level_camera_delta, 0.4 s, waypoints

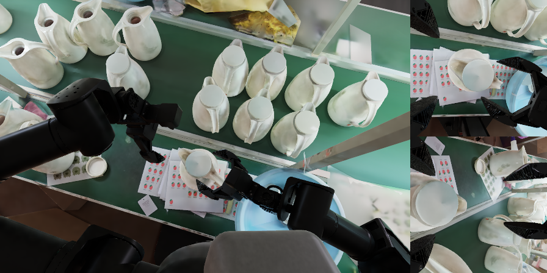R -6 808 115, -69 56 46, 52 -4 85, 92. L -107 748 169, 36 91 -19, -21 -12 -97, 92. Camera 1035, 0 97 25, 100 0 0

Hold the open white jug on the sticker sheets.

R540541470496505501500 L537524479500453523501
